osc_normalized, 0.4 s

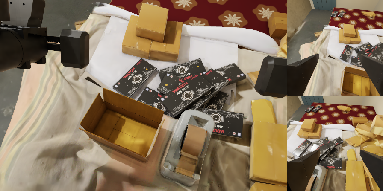R 356 -233 317, 75 2 -66, 2 -100 -1, 86. L 350 241 317, 75 0 -66, 1 -100 1, 86. Camera 82 10 642, 47 8 -88, 18 -98 0

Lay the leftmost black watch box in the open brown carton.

[0.000, 0.000, 0.000, 0.000, 0.000, 0.000, -1.00, 0.176, -0.044, -0.101, 0.030, 0.080, -0.061, -1.00]
